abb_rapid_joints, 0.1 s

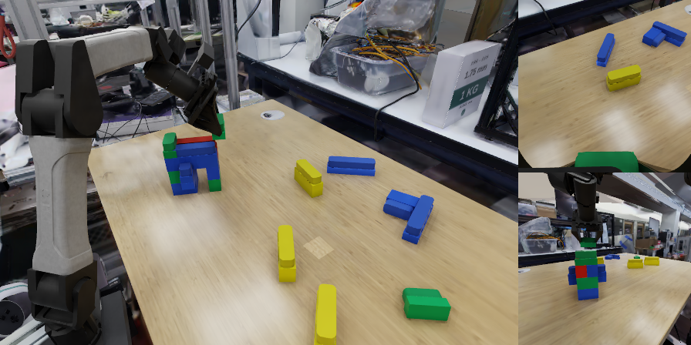R joints 51 117 112 -60 46 60, 364 297 175, 74 -22 -63, -32 -95 -4, 59. Camera 161 -406 514, 34 76 -55, 90 -43 -5
MoveAbsJ [50.7,116.7,112.0,-60.3,45.5,59.7], vmax, fine, tool0;
g_MoveTo 58.9;

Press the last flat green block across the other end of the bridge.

MoveAbsJ [53.0,116.8,110.9,-62.0,48.0,62.5], vmax, fine, tool0;
g_MoveTo 17.6;
